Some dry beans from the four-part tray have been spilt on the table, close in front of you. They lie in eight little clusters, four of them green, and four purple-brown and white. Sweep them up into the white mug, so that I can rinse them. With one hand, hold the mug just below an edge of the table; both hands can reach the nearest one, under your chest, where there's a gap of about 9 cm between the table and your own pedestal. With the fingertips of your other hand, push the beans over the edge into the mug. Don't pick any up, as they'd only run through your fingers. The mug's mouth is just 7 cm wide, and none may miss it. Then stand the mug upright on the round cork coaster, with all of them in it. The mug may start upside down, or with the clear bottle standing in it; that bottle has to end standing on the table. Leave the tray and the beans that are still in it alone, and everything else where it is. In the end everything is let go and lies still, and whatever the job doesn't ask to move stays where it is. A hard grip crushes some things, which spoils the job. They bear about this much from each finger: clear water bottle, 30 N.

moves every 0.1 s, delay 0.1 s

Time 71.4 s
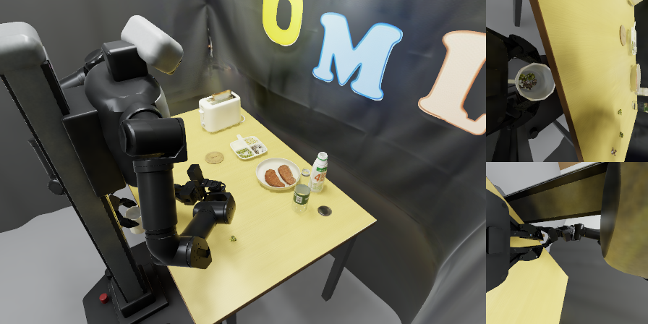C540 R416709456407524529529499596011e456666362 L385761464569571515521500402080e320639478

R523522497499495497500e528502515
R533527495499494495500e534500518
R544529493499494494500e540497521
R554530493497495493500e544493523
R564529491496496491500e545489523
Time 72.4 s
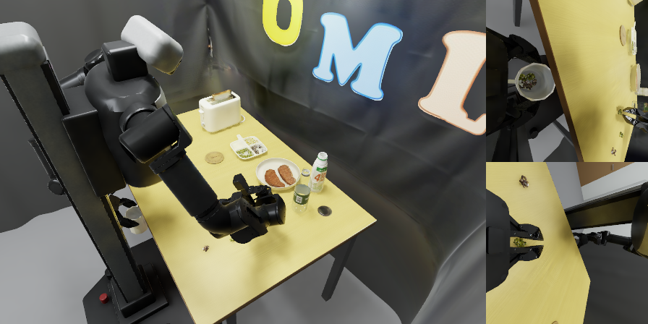C540 R470730449414547517519499598011e489658380 L385761464569571515521500402080e320639478

R550501491498502492500e519485509
R531499495499501495500e512491506
R513500496e505496502
R503500499
R501501499
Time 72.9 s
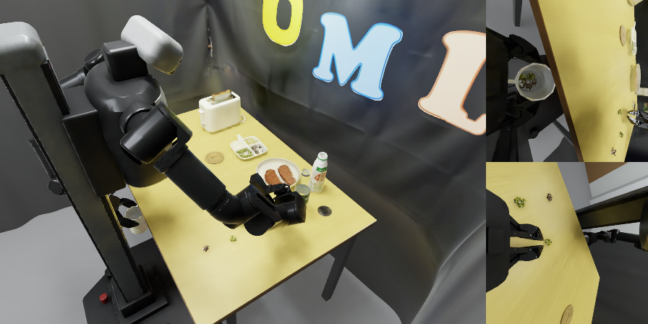C540 R483730447418554517520499598011e496653384 L385761464569571515521500402080e320639478

hold
hold
hold
hold
R496504500
R493509500
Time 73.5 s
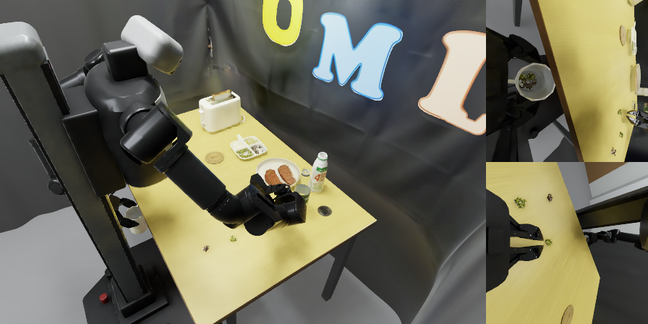C540 R483731447418554517520499598011e496654384 L385761464569571515521500402080e320639478

R490513500
R490514499
R491511499e501500504
R489506500e503497496
R488502499
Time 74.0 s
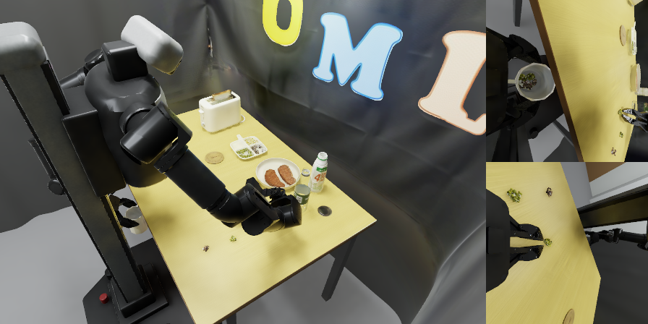C540 R478736447418554518520499598011e495655385 L385761464569571515521500402080e320639478

R486501500
R484501501
R484501501
R485500501
R485501500
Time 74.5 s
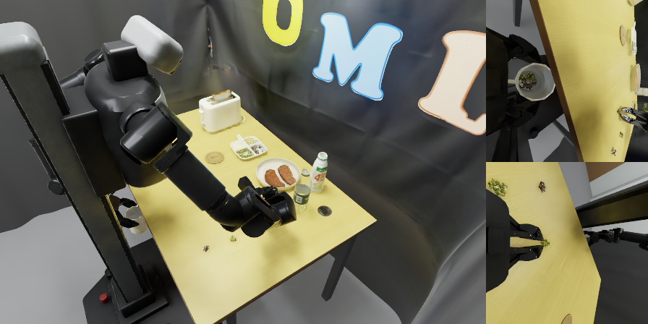C540 R472735449418554517520499598011e495654382 L385761464569571515521500402080e320639478

R488501500
R488501500
R487501501
R485501501
R484500501
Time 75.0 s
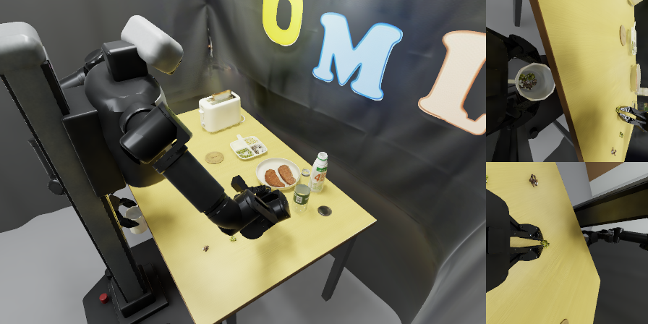C540 R465736450418554517520499598011e494654379 L385761464569571515521500402080e320639478

R484500500
R484501500
R485501501
R489501500
R489501500
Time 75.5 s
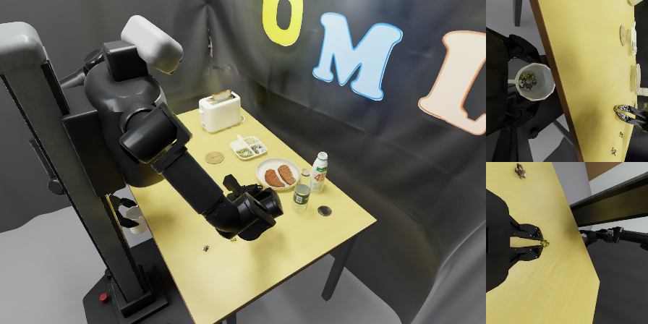C540 R458735452418554517520499598011e493654376 L385761464569571515521500402080e320639478

R487501501
R484501501
R484501501
R484501501
R484500501
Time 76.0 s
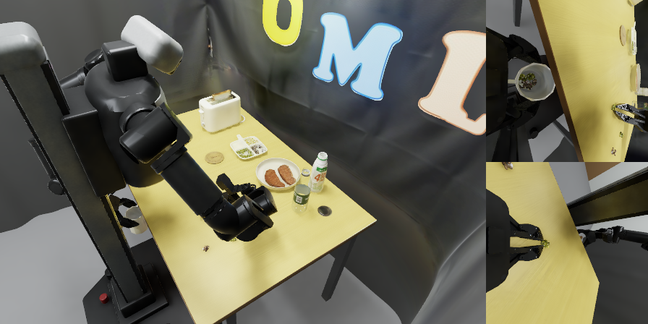C540 R452736453418554517520499598011e492655375 L385761464569571515521500402080e320639478

R485501501
R489501500
R488501500
R486501501
R484501501
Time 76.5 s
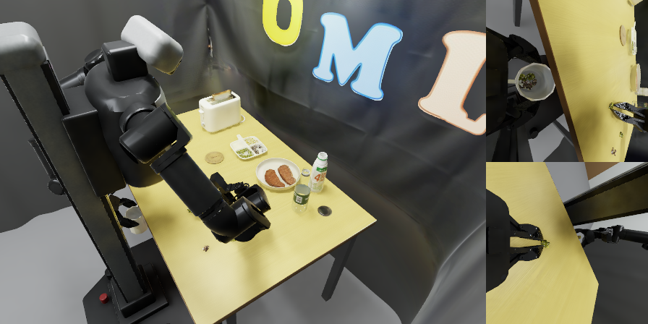C540 R445736454418554517520499598011e491655374 L385761464569571515521500402080e320639478

R485500501
R485500502499501500500
R484501502
R484501501
R488500500
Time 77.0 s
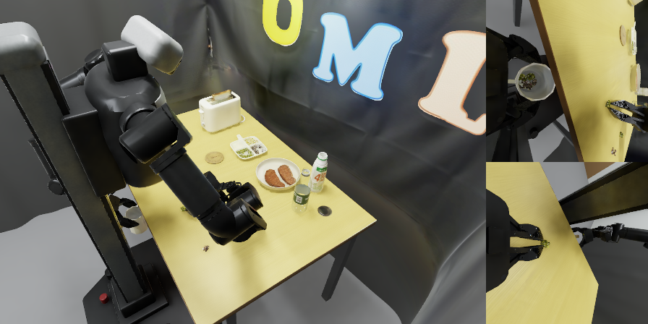C540 R438736455418555518521500598011e489656373 L385761464569571515521500402080e320639478

R488500501
R486501502
R483500502
R483499503
R484500503
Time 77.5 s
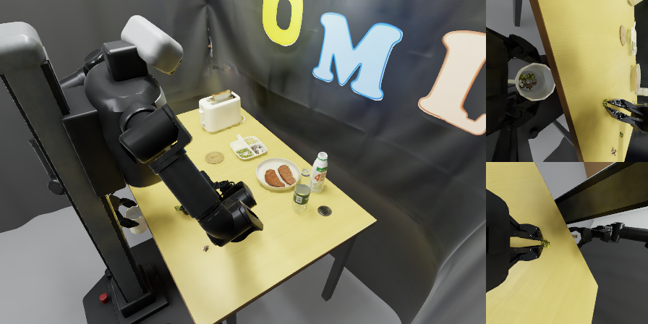C540 R432736457418555518521500598011e488657373 L385761464569571515521500402080e320639478

R484500503
R483500502
R487500502
R487500502
R486500503
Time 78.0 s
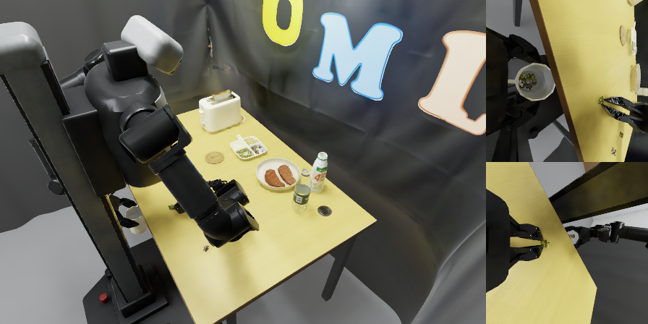C540 R426736458418555518521500598011e486659373 L385761464569571515521500402080e320639478

R483500502
R484500502
R484500502
R483500503
R483500503
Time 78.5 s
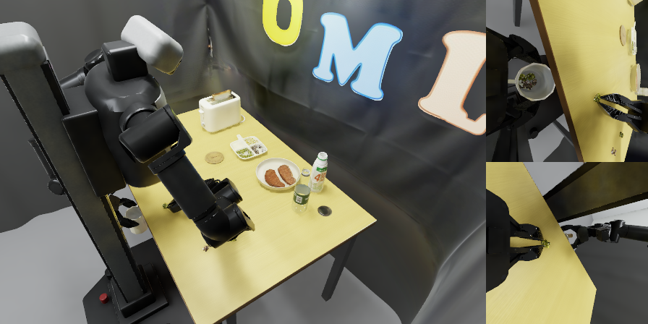C540 R418736459418555518521500598011e484660374 L385761464569571515521500402080e320639478

R488500502
R488499502
R486500502
R483499503
R483500503
